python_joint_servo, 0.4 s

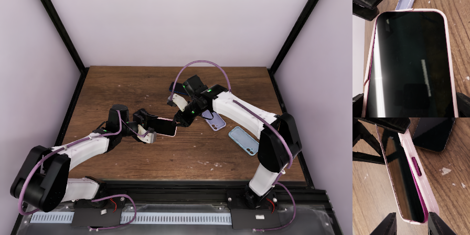R joints 37 100 81 -47 -27 -15, 281 3 151, 3 58 -82, 85 -44 -28, 25. L joints -21 75 29 10 35 83, 283 98 114, 43 -76 -49, -63 14 -76, 75. Camera -148 4 845, 54 0 -84, 1 -100 1
right.servo_j([0.652, 1.739, 1.415, -0.818, -0.466, -0.265])
right.gripper.move(0.025)
left.servo_j([-0.364, 1.315, 0.508, 0.174, 0.607, 1.448])
left.gripper.move(0.075)

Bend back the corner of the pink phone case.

right.servo_j([0.644, 1.750, 1.415, -0.808, -0.466, -0.272])
right.gripper.move(0.026)
left.servo_j([-0.362, 1.313, 0.509, 0.181, 0.616, 1.450])
left.gripper.move(0.058)
